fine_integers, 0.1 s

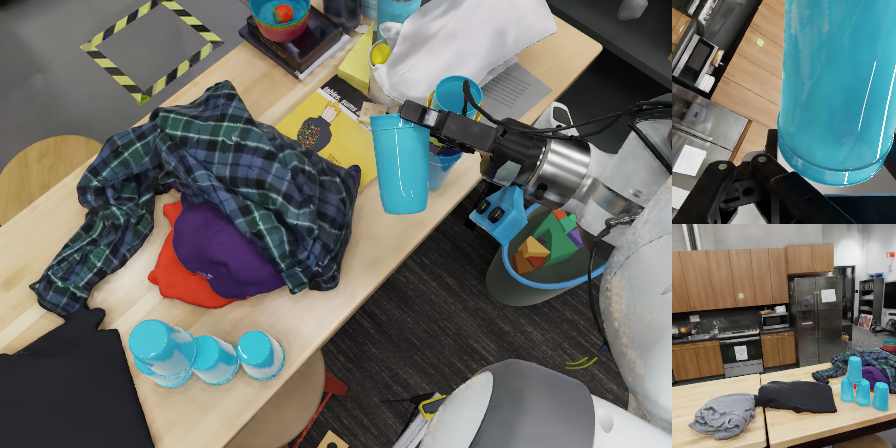R 453 327 392, -36 92 14, -44 -30 84, 73. Camera 123 149 909, 30 26 -92, 65 -76 0
45250,32652,39236,-8780,17671,22713,7331

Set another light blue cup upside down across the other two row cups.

40433,32604,38002,-7783,20521,23763,3340
